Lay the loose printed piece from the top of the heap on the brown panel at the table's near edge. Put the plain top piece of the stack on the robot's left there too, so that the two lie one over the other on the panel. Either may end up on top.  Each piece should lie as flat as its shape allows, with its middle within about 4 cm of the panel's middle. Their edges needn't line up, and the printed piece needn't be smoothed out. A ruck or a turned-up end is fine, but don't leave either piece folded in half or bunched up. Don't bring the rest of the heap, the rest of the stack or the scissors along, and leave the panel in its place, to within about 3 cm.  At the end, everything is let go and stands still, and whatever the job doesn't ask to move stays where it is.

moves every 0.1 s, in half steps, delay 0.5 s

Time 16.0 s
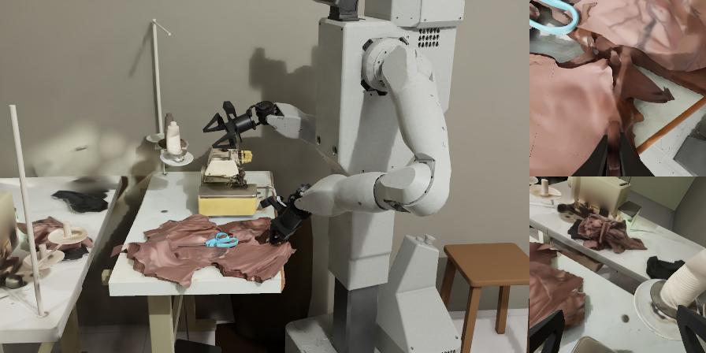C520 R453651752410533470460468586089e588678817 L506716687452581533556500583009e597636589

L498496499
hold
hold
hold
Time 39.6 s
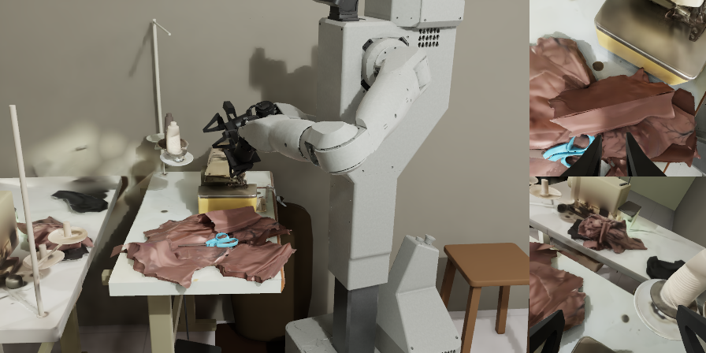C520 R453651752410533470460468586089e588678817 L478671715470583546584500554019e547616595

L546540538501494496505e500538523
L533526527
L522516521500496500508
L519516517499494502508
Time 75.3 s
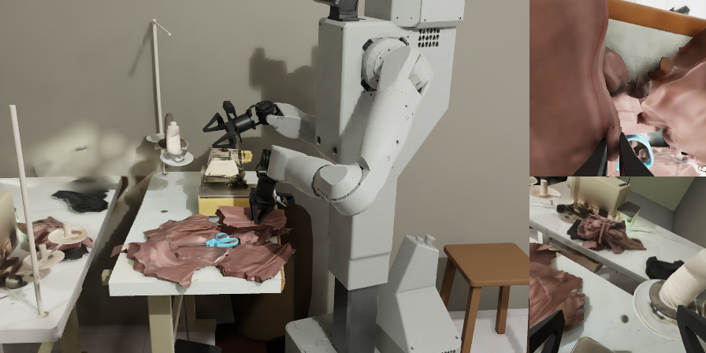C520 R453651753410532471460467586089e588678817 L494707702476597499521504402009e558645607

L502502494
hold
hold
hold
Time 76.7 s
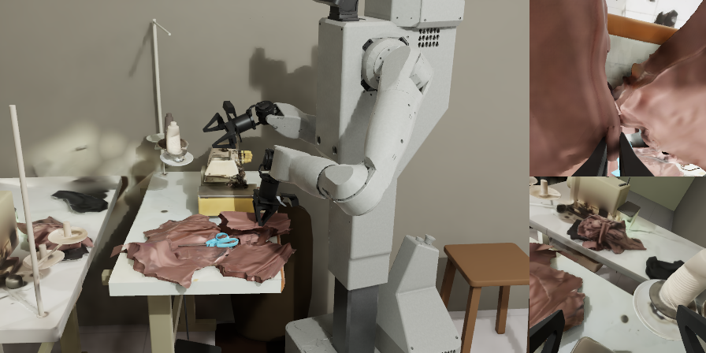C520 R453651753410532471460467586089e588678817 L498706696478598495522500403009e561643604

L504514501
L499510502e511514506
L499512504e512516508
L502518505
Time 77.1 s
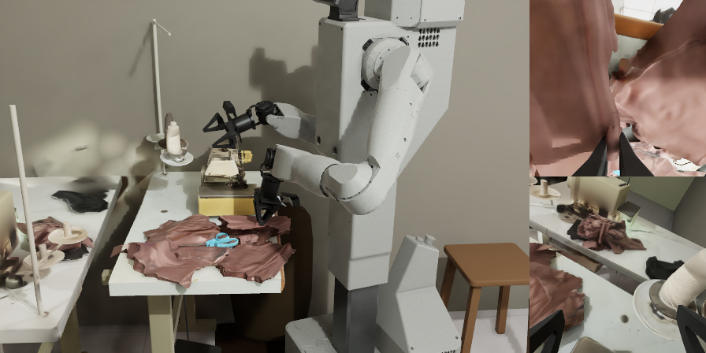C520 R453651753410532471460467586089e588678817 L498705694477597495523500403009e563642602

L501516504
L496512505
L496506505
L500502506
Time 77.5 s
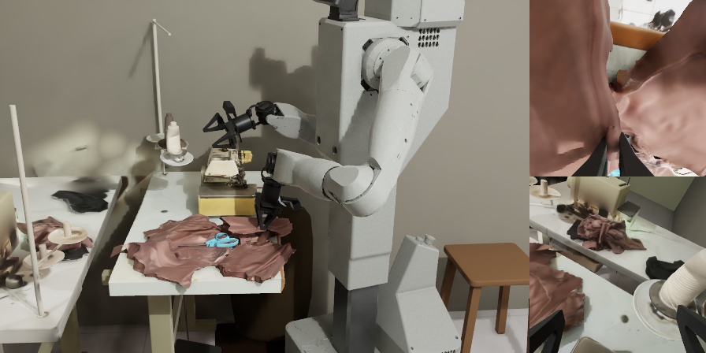C520 R453651753410532471460467586089e588678817 L499708693478597495522500403008e564644602

L500500506
L501500504
L501500504
L499500504
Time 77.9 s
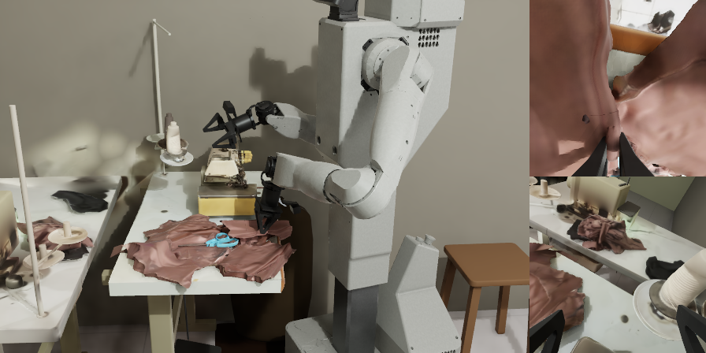C520 R453651753410532471460467586089e588678817 L499711693478597494523500403008e566645603

hold
hold
hold
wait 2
L503496492
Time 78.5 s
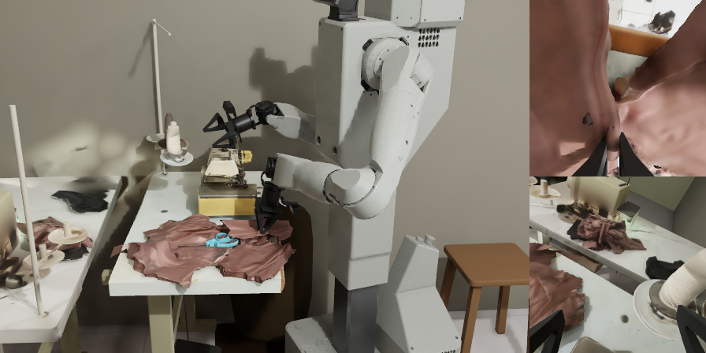C520 R453651753410532471460467586089e588678817 L499711693478597495523500403008e566645603

L505492485
L507490479
L507492473
L505502480
L502510488
L499514496
L499516497e511514506
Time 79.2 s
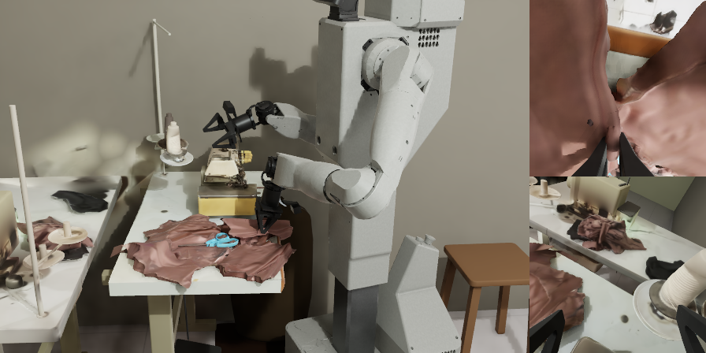C520 R453651753410532471460467586089e588678817 L499711693478597496522501403008e566645603

L499516510e505520517
L498516523
L492510535
L488506534500498500492
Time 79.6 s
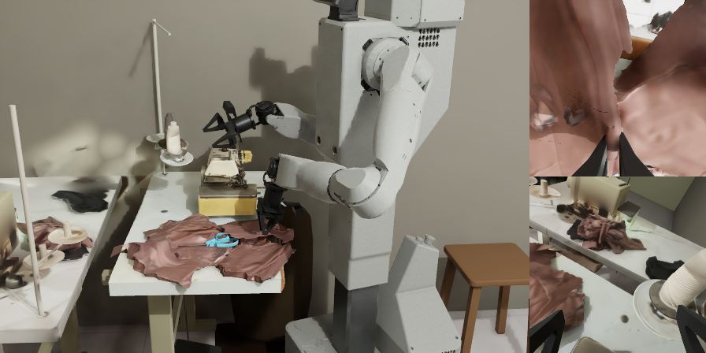C520 R453651753410532471460467586089e588678817 L500711690478597496523501403008e568644601

L489504532
L489504532500494500492
L493502521
L495504520
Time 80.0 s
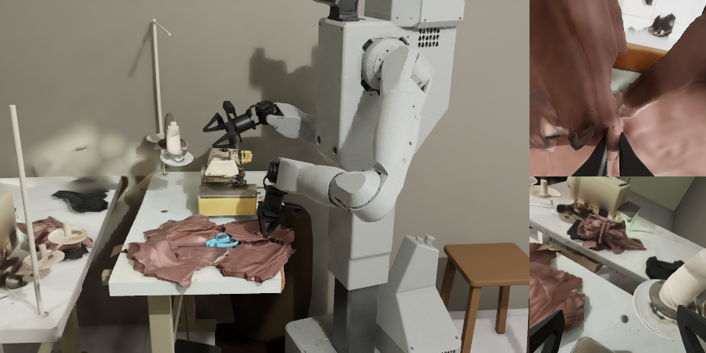C520 R453651753410532471460467586089e588678817 L501715693478598496522501402008e569647603

L494502517
L494504517500496500492
L496502511
L497502509
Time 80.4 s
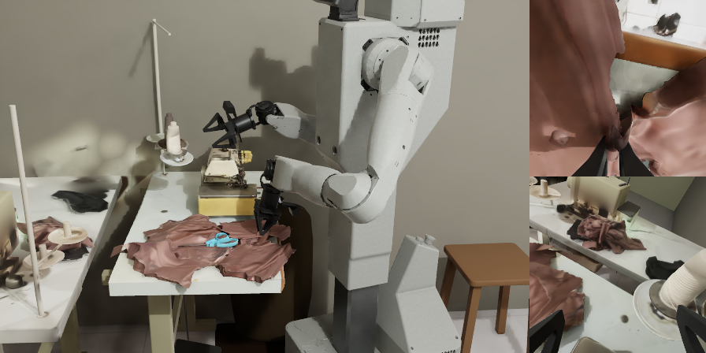C520 R453651753410532471460467586089e588678817 L498715699478597495524501403008e564650608

L495502507498496499492
L494502511
L494500517
L495500513
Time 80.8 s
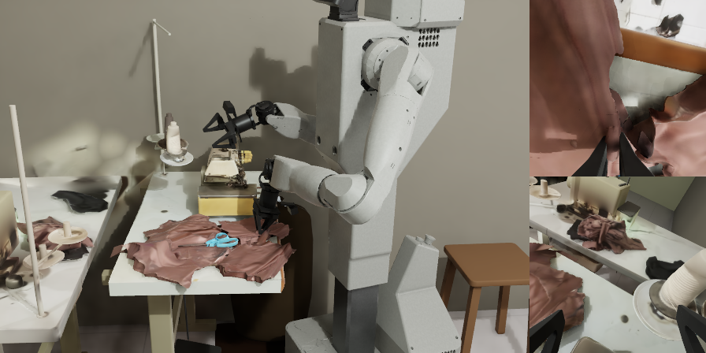C520 R453651753410532471460467586089e588678817 L497716703478598495525501403008e563652611

L497500503
hold
L499500496
L499500496
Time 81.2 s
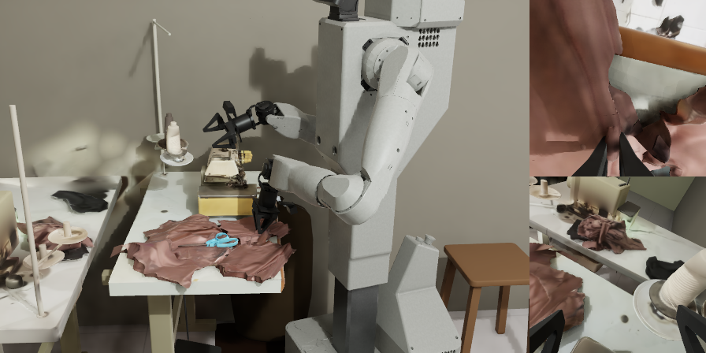C520 R453651753410532471460467586089e588678817 L497717705479598495526500403008e561653613

hold
hold
hold
hold
L498500499500498500522
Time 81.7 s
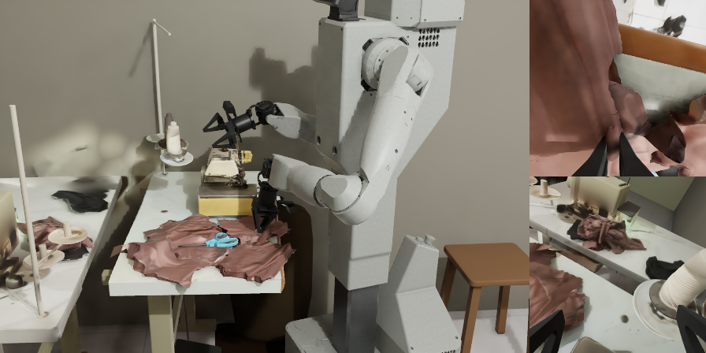C520 R453651753410532471460467586089e588678817 L496717706479598495526501403008e560654614

L500500500500498500522
L500500500500500500518
hold
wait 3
L502466501
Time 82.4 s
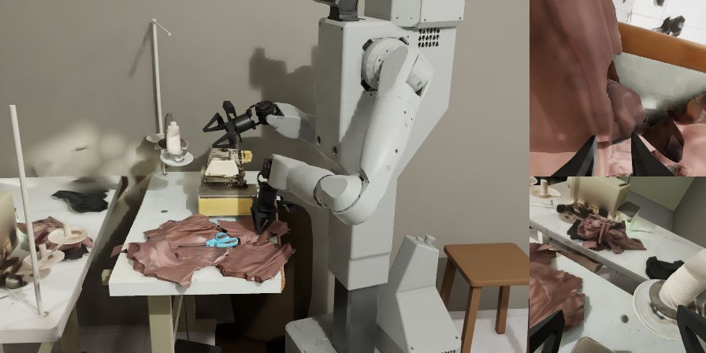C520 R453651753410532471460467586089e588678817 L496717706479597494527500404028e560654614

L504432499
L504412495506500502500
L497408484508498503500
L507420456511496498520e510448442
L514426448517496495520e525438428
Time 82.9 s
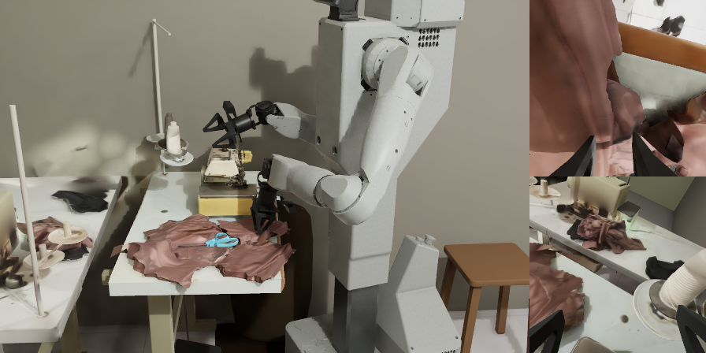C520 R453651753410532471460467586089e588678817 L497716706479598494527500404029e560654614

L513426426521494495532
L512426417523494495522
L522432421524494493532
L519456441515496495522e560452445
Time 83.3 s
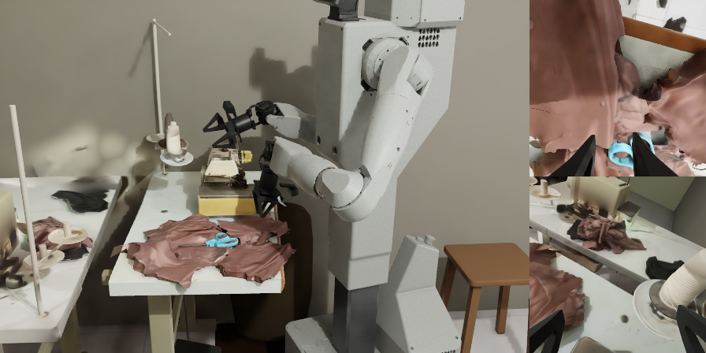C520 R453651753410532471460467586089e588678817 L498700706480598499527505404033e560649610

L517456440517496495512e562450450
L511466462514498496500
L505480479505498498500
L502498488
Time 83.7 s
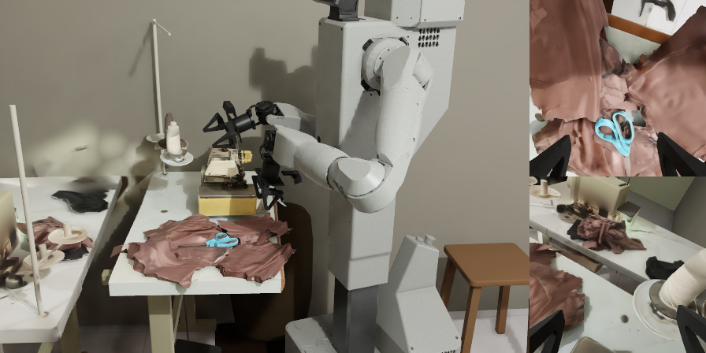C520 R453651753410532471460467586089e588678817 L501686695483598513530518406072e568638597

L501500504
L501500504
hold
hold
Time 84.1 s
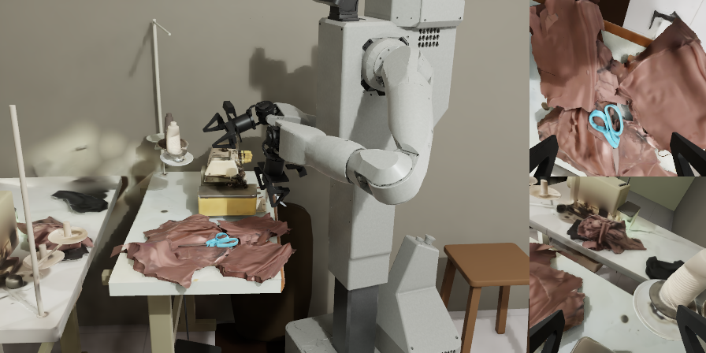C520 R453651753410532471460467586089e588678817 L504679686486596523533527410088e578630588

hold
hold
hold
hold
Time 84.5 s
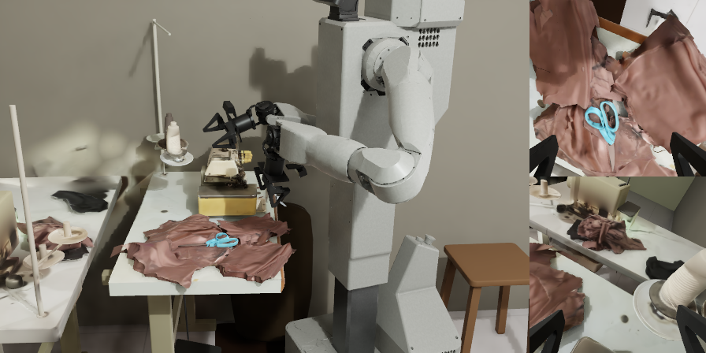C520 R453651753410532471460467586089e588678817 L504678685486596522533526409088e579629588

hold
hold
hold
hold
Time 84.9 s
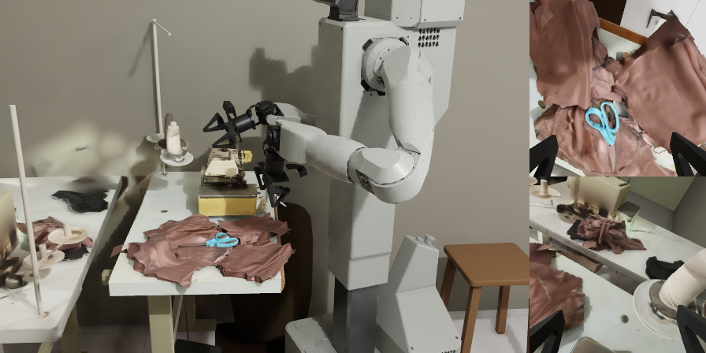C520 R453651753410532471460467586089e588678817 L504678685486596522533526409088e579630588

hold
hold
hold
hold
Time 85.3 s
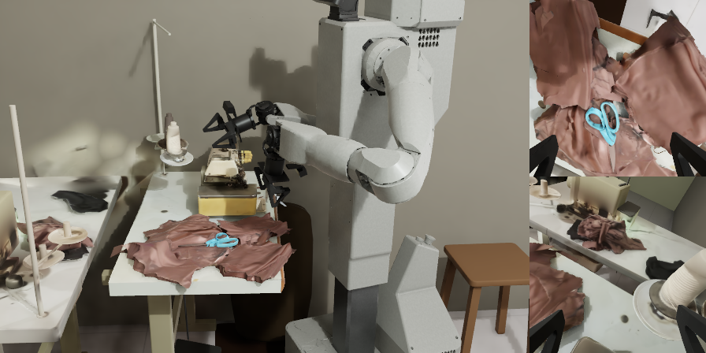C520 R453651753410532471460467586089e588678817 L504678685486596523533526409088e579630588

hold
hold
hold
hold
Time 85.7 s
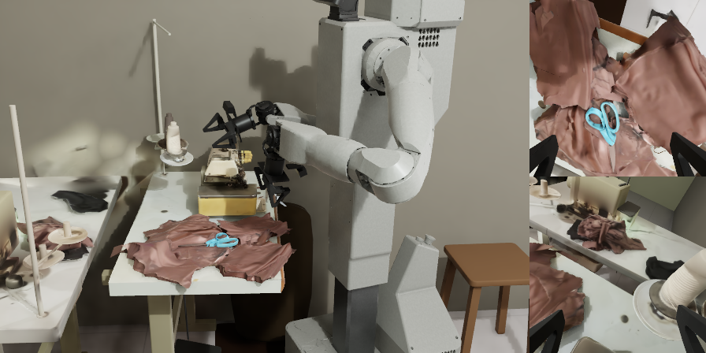C520 R453651753410532471460467586089e588678817 L504678685486596523533526409088e579630588

done
